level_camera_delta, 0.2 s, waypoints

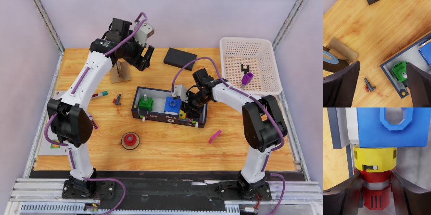R 123 918 504, -52 85 8, 17 1 99, 44. L -81 713 636, 50 65 57, 72 5 -69, 73. Camera 974, 0 87 50, 100 0 0

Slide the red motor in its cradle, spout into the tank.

R501500500501500500515 L500500500500500500501
